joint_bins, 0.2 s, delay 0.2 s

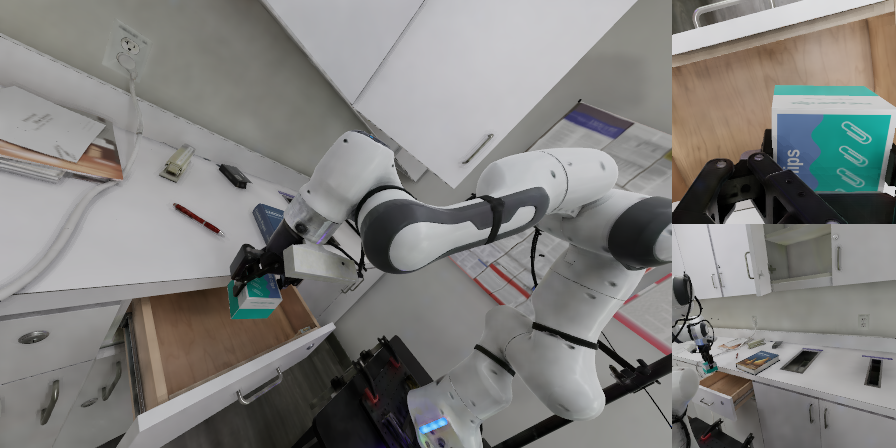R joints 33 21 11 -116 -7 137 62, 434 415 47, 0 1 -100, 27 96 1, 71. Camera 243 687 356, 46 -84 -29, -59 -53 60

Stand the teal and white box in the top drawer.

132 147 123 131 123 144 131 89
